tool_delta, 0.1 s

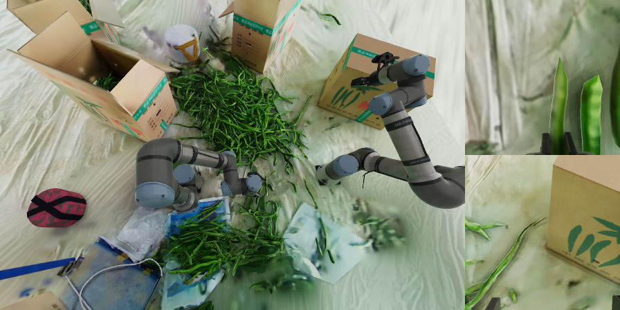R 702 778 724, -2 87 49, 100 -1 5, 88. L 124 1167 204, 0 100 0, 94 0 -35, 15. Camera 1208, 2 93 37, 100 -3 0

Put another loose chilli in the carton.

L505502499500500499499
